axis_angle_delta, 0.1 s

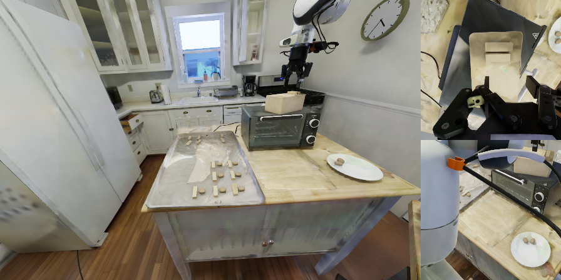R 599 -292 336, 0 2 -100, -96 29 1, 65. Camera 298 483 428, 71 -53 -47, -63 -78 -7

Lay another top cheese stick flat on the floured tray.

position: 0.4 -2.2 -0.1; rotation: -0.90 0.09 -0.43 1.1; gripper: 6.6
